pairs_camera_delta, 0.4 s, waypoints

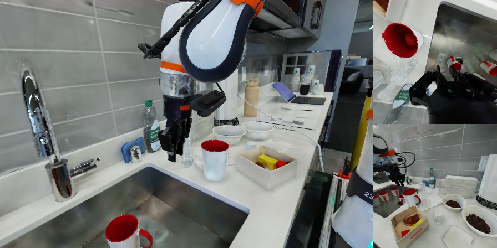R -28 82 487, -6 92 39, -44 32 -84, 35. Camera 354, -4 -95 -31

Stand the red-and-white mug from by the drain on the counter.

position x=-106 y=+133 z=-45 rotation rx=+7.3 ry=-12.5 rz=+8.5 grip=+1
